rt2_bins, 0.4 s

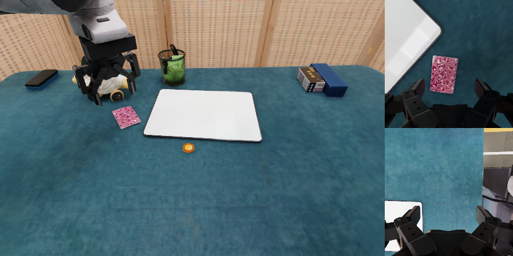R 337 -255 310, 2 1 -100, -100 0 -2, 85. L 538 207 84, 0 1 -100, -67 75 1, 78. Camera 107 -14 368, 75 5 -66, 6 -100 -1

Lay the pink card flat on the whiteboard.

0 128 128 128 128 128 128 0 131 127 114 128 128 119 21
